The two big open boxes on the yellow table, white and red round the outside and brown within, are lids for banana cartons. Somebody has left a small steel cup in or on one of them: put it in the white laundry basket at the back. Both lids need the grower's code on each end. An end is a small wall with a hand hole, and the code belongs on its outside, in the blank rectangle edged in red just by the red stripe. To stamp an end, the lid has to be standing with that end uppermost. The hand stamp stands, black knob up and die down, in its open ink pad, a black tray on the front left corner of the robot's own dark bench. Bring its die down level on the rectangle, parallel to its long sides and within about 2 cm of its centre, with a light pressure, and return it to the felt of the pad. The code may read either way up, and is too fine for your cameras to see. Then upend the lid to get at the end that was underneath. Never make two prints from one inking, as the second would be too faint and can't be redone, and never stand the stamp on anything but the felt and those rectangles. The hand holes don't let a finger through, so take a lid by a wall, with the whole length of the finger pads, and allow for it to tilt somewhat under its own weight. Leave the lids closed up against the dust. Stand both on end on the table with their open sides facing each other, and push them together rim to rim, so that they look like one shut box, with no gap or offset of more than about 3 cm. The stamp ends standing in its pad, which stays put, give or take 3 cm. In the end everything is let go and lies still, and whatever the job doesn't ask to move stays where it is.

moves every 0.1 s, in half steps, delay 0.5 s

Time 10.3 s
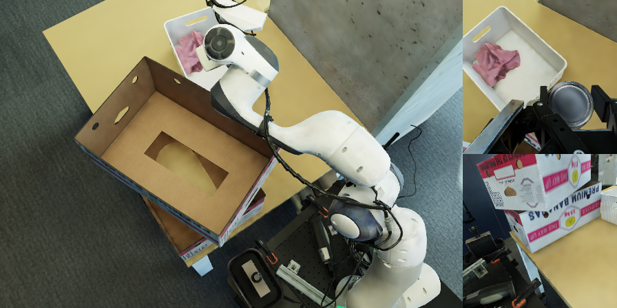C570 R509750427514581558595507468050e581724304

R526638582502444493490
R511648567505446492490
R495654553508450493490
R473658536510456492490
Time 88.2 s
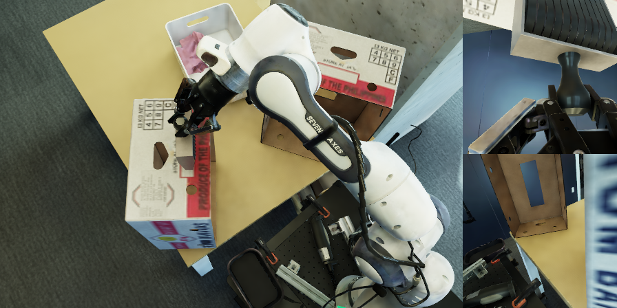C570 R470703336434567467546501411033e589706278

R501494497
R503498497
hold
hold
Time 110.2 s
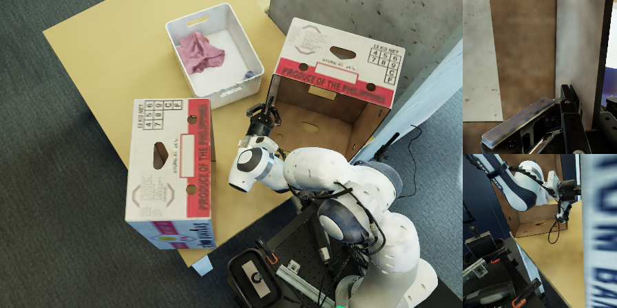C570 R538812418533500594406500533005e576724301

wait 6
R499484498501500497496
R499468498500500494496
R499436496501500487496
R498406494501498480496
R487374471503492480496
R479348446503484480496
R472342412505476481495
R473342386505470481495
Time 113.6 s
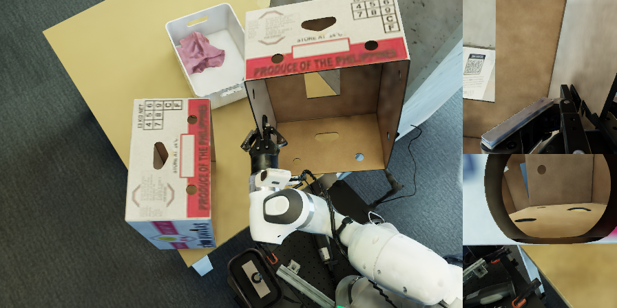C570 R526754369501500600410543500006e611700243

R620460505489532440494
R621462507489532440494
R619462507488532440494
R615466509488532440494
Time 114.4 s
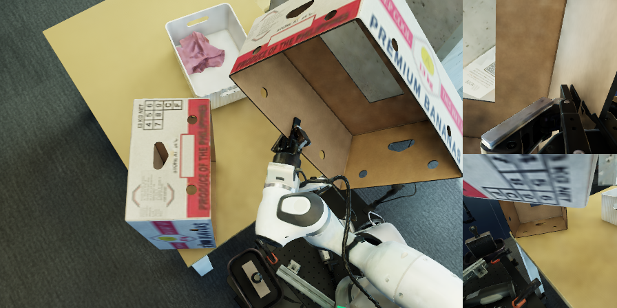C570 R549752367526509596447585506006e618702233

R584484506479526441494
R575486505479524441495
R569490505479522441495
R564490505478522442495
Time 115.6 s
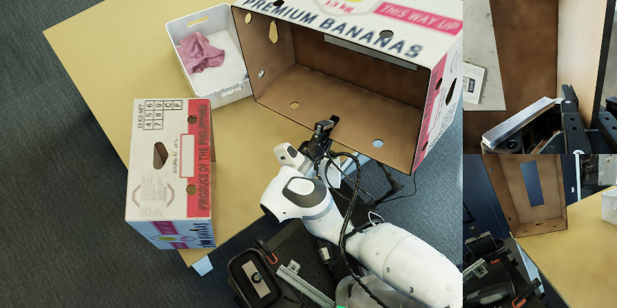C570 R579760372559508581528592471005e612700240

R560508528479516446496
R566514532480516448495
R576526541479516450495
R583536549477516451495
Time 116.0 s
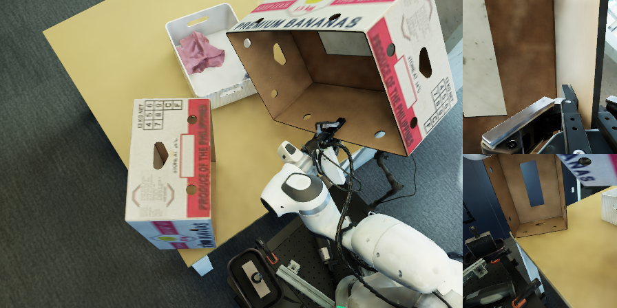C570 R585766374565505576548575454005e608699246

R593546556476516456495
R596552564478516459495
R585550559485514467495
R575548555490512474495
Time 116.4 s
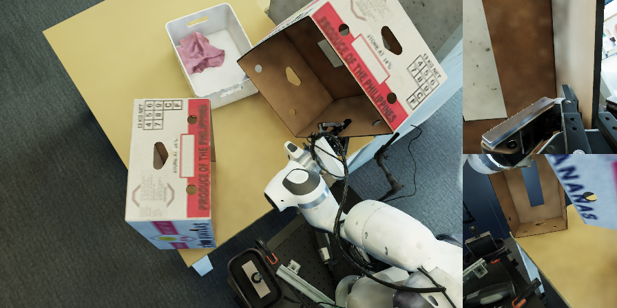C570 R593775377570501572562550439005e604699255

R548540539500510483495
R526532528508506488495
R511514522514504492494
R505500518519502495494
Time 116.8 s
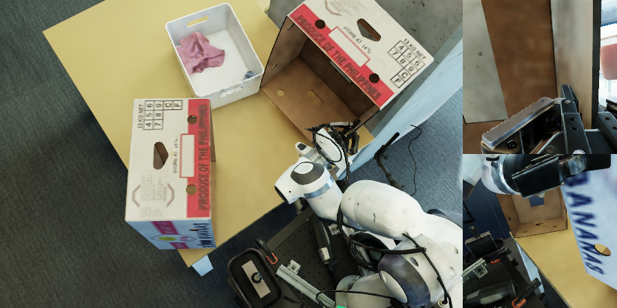C570 R606789384574500568566522428005e600701269

R504478516523502498494
R503468514522500500494
R502460512522500500495
R504458509521500498495
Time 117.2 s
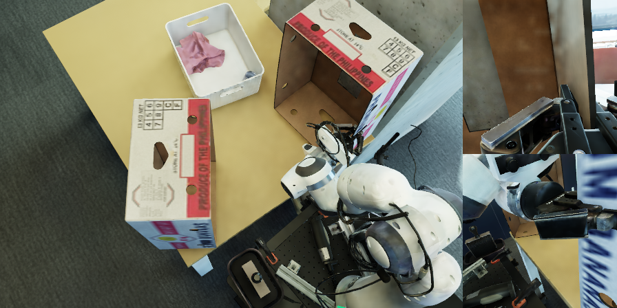C570 R614804387576501565565508424006e597705282

R504456509521500498495
R503456507521500498495
R502462506517500500495
R503470503513500501494
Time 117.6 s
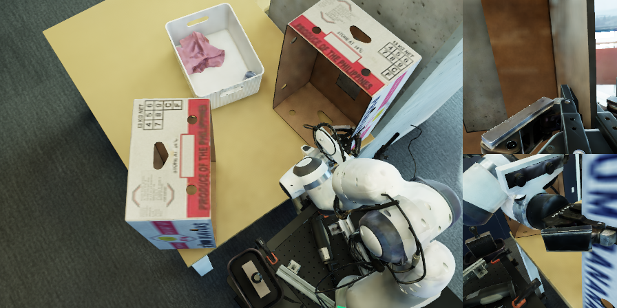C570 R614808388577500564564507424006e596708287

R502480499509500501494
R501488497
R501494497
R501496497
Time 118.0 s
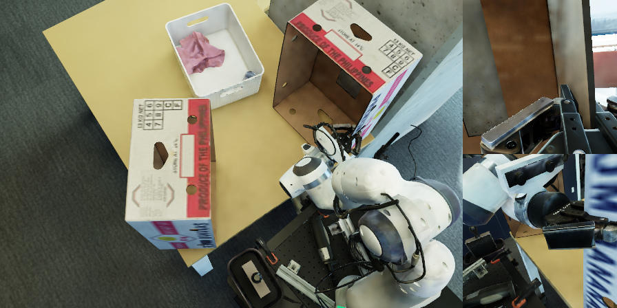C570 R614805389577497564564510424006e596708287

R501498497
R501498497
R501498497
R501498497
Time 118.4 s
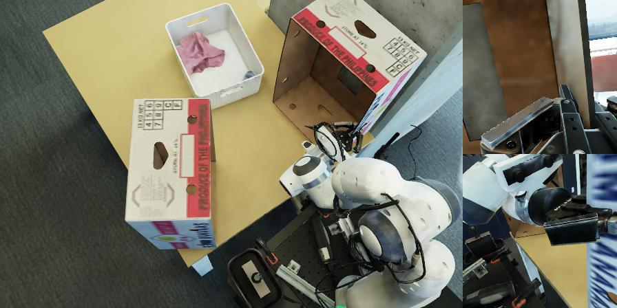C570 R614803390577494564564514424006e596708287

hold
hold
hold
hold
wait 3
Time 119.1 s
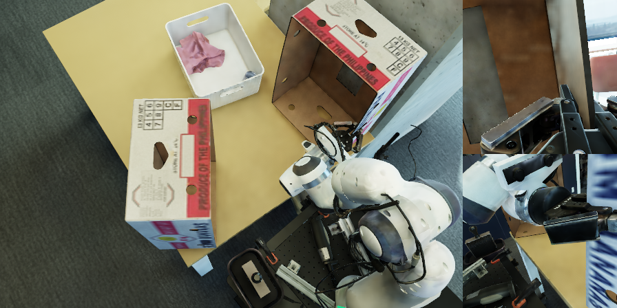C570 R614802390577493564564514425006e596708287

hold
hold
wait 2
R501512502500500500494
R501524504504500499494
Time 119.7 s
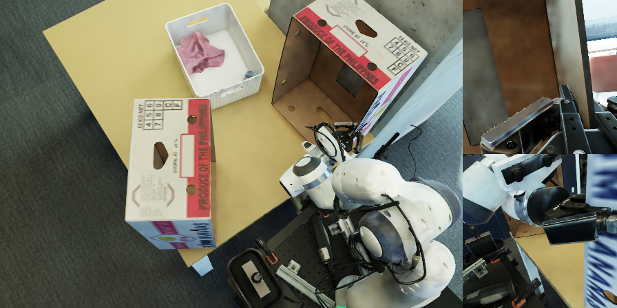C570 R614802389577493564564514425007e596708287

R502538506
R501550508506500498494
R499552509507500497494
R497546510507500497494
R496538512507500497494
R493534516
R493528516
R493524516
R495524515
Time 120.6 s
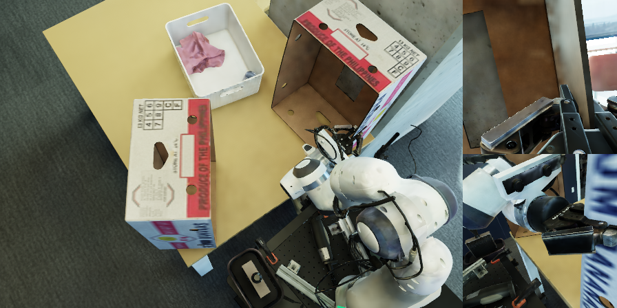C570 R615806388577493564564514424007e595709289

R497522514
R496522512504500499540
R496522512502500499540
R498522507500500500540
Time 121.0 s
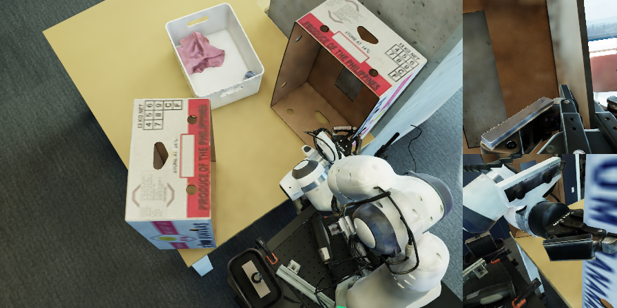C570 R615808388577492564564514425006e594711292

R499524503496500500540
R502518499496500500533
R502512499496500500523
R503504497497500499514
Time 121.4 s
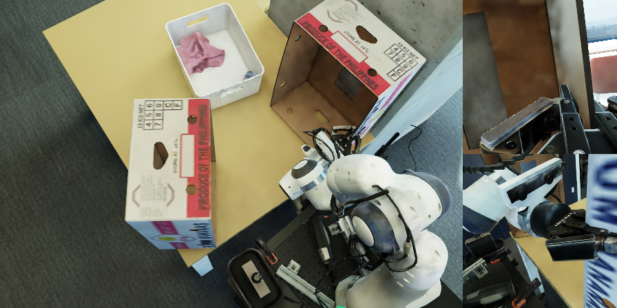C570 R615808390576491564564516425012e593712293

R503500497
R503500497
R503500497
R503500497
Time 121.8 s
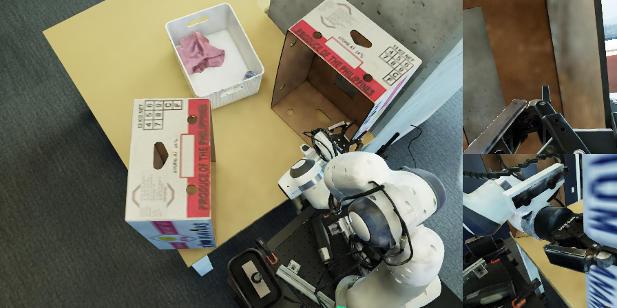C570 R614811391576490564564516425051e592713296

R503500497
R503500497
R501500497
R501500497
R501498497
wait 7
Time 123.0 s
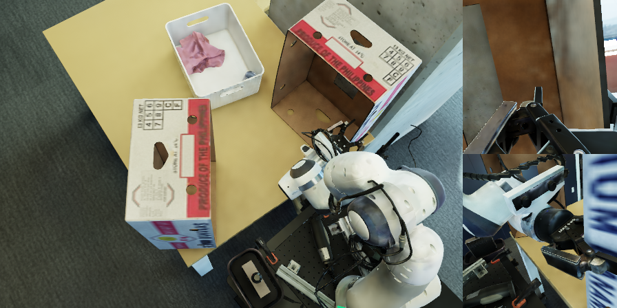C570 R615812390576490564564515425060e592714296

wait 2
R487498488
R472498477499500503500
R448500454
R426498432
R402498403497504503500
R384498384497504503500
R378502380486506518500
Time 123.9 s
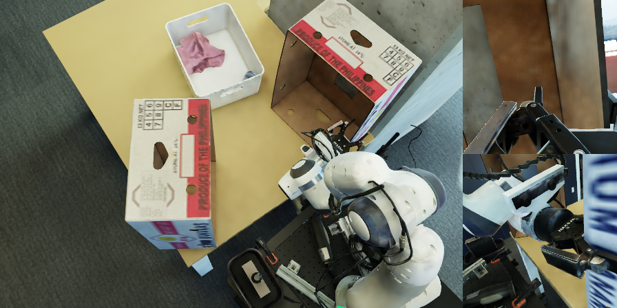C570 R614811390576490564565515425060e592713295

R380504386476510533500
R403504411467514547500
R422506436460516558500
R436504463458516563500
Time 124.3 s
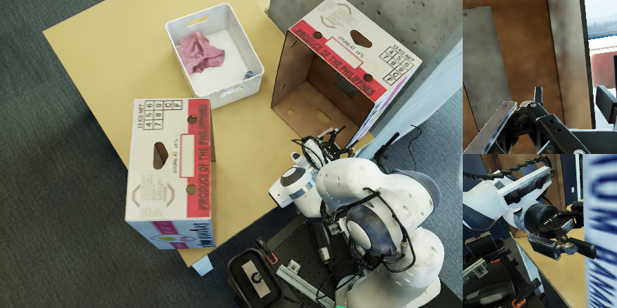C570 R603812382576493565565515426060e589712292

R439506476457516566500
R438508483458516568500
R432510486458516570500
R425512488458516570500
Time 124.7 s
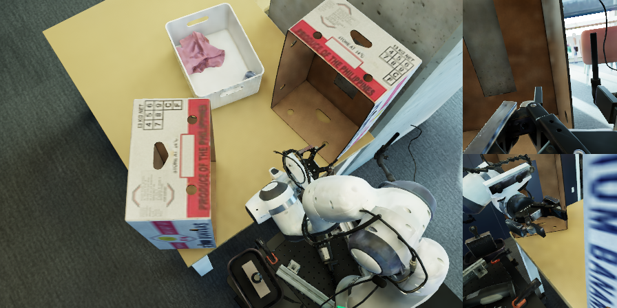C570 R586814366578512562560515422060e588708282

R420512493458514570500
R414512495461512571500
R411512496461512571500
R409510497464512572500
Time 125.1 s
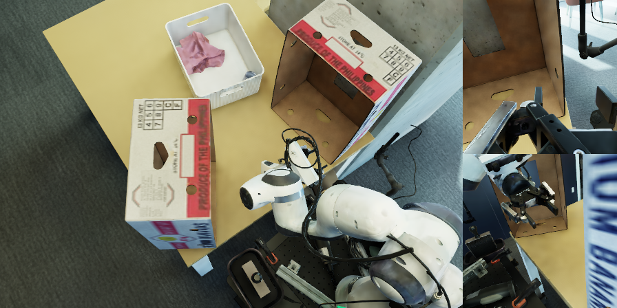C570 R577814362572548550549515414060e595702269

R407508498466512573500
R408508499468512572500
R408506499469512574500
R407506498471512574500
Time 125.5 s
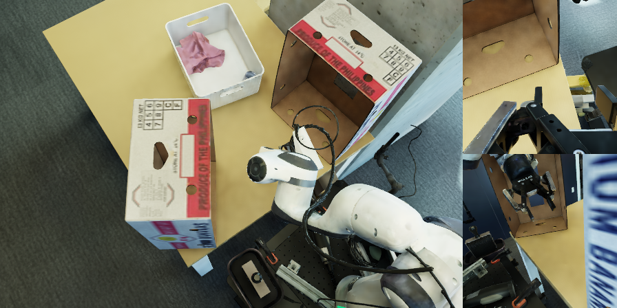C570 R567816360553578533539512409060e600700262

R405504498473512573500
R405504494476512571500
R405506492478514571500
R408510489482514569500
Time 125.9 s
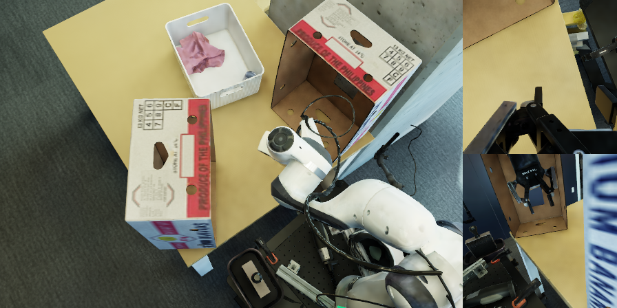C570 R555817358522596515531508405060e603700261

R410514490483516567500
R414514493484516564500
R416514494485518562500
R416514498488518563500
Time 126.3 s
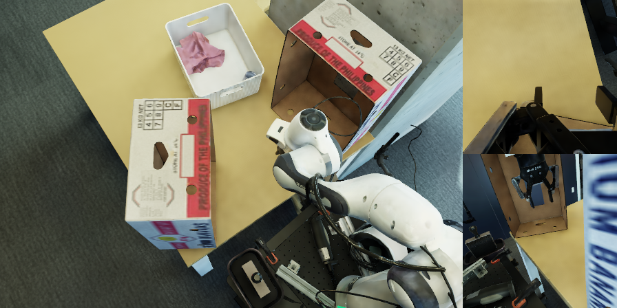C570 R543815357485599502523505403060e604700261

R416514500488520563500
R415512507489520565500
R412510511489518566500
R408506527489516571500
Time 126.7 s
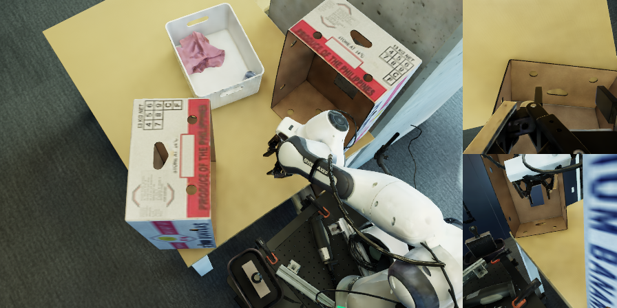C570 R531815355452587496515504401060e605700263

R408504544490516575500
R406502579493512576500
R407502609496508577500
R411504631498502567500
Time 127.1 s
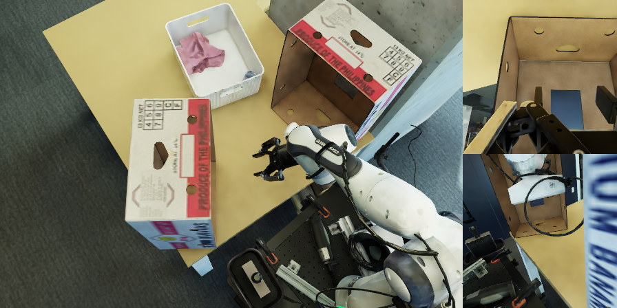C570 R520815354426567499504503400060e603701267

R417508640498496556500
R424512626500492543500
R429510611501490536500
R436510585500492528500
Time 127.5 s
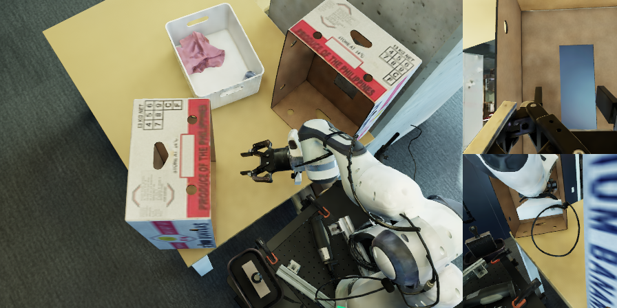C570 R508813356407536502498500400060e599704278

R444510567500494522500
R457512545498496516500
R469510531496498512500
R478508521495500510500
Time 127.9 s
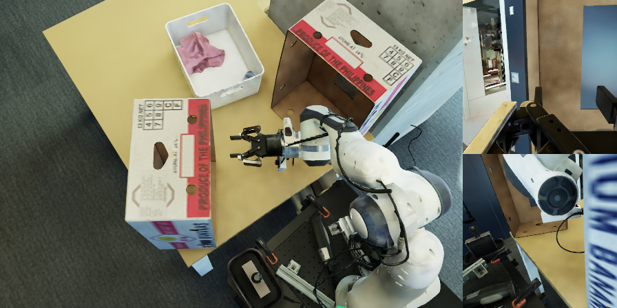C570 R500811371401512500500500400060e593714296

R482506515495500508500
R485506512495500508500
R485506512495500508500
R487508511494500507500
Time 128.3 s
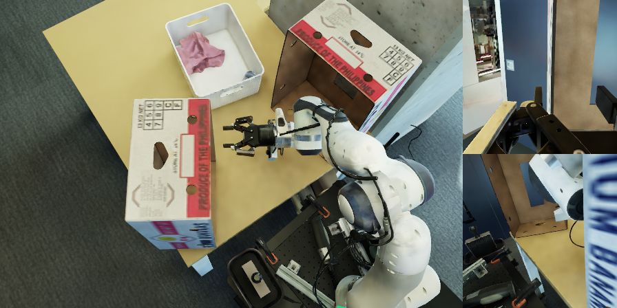C570 R494812379400504497503502400060e590721305

R491508510496500506500
R497506508
R500500504
hold
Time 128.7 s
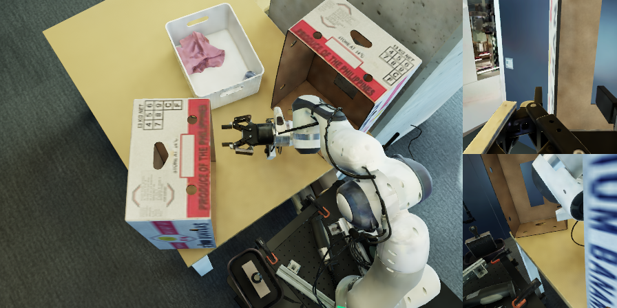C570 R493811380400503496504502400060e589722306

R500494500
R501494497
R500496496
R500498496
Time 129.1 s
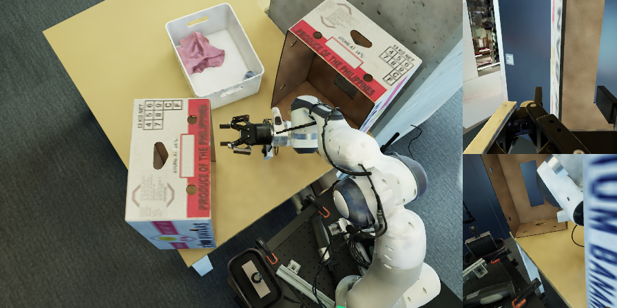C570 R492813381400500496504500400060e589725308

R502498495
R503498497
R503498497
R503498497
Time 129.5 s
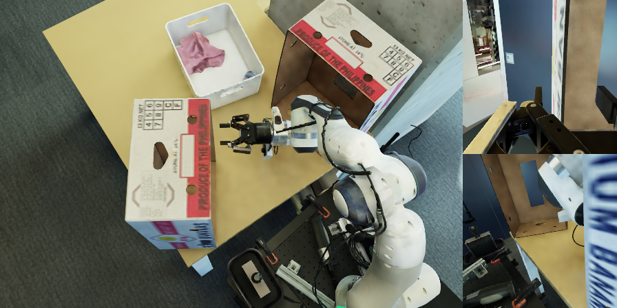C570 R491813382400499496504500400060e589725309

R503498497
R503498497
R503498497
R502500495
R502502495
R503504497
R501504497
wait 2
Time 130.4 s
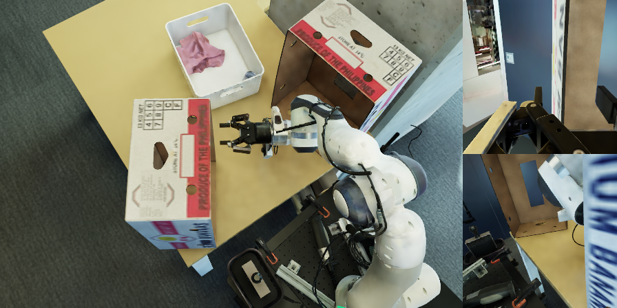C570 R491812382400499496504500400060e589725309

hold
hold
R486500503
R474500504
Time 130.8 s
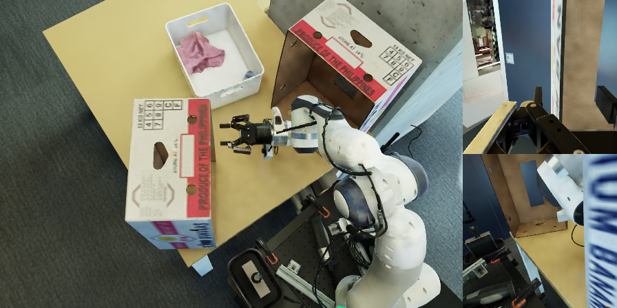C570 R492812381400499496504500400060e589725308

R448500503
R423502506
R407502508
R401504511
R413510514
R427514517
R446516521
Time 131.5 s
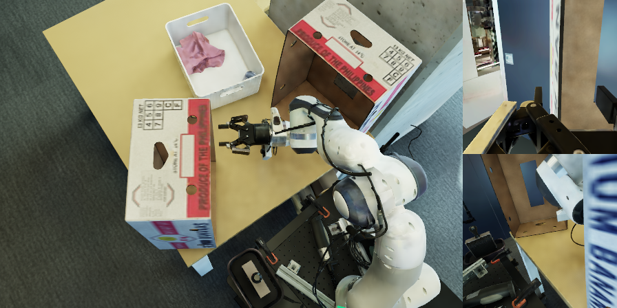C570 R489812380400500496504500400060e588725308

R456516524
R468516523
R474516521
R478514519
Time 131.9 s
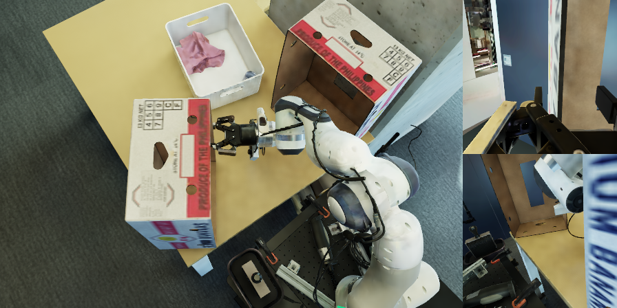C570 R478810379400501495505501400060e584725307

R479514519
R479514519498504501460
R482512515498502501460
R487510510498502501460
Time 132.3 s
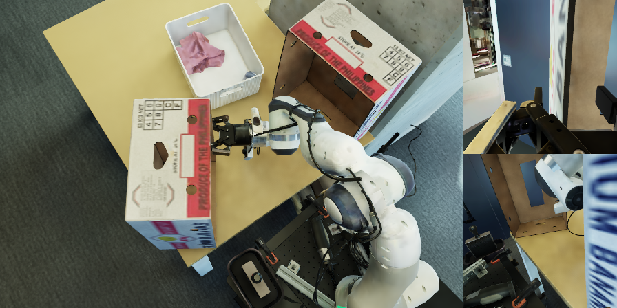C570 R474811379400501495505501400060e583727308

R493506505498500501460
R499500503500500500465
R503498501500500500475
R504496499500500500486
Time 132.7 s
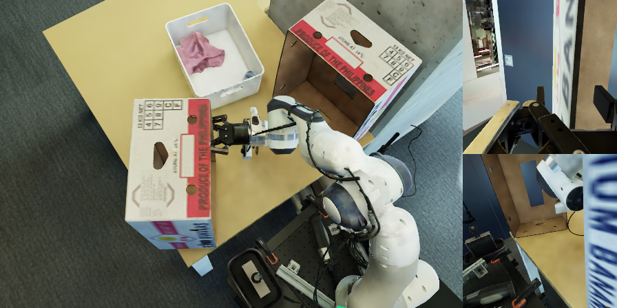C570 R472812380400501496504500400051e582728308

R504496500500500500495
R504496500
R504496500
R504496500
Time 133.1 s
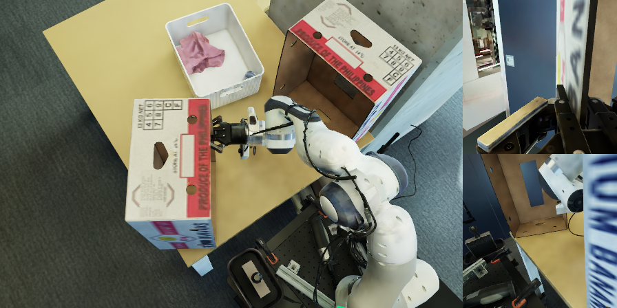C570 R471813381400500496504500400010e581730310

R504496500
R504496500
R504496500
R504496500
R504496500
R504496499
R504496499
R504496499
R504496499
R503498497
R500498496
R500496494
R500496494
